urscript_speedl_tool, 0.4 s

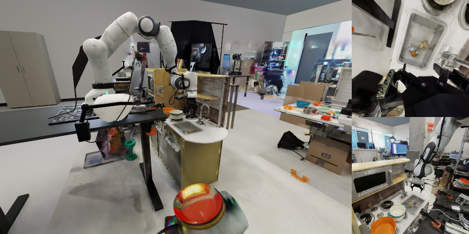R 117 391 1093, 2 100 -1, 71 -1 71, 88. Camera 567, 0 34 94, 100 0 0

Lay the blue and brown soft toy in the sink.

speedl(in_tool([0.000, 0.000, 0.001, 0.00, 0.00, 0.00]), a=5)
rq_move(0)
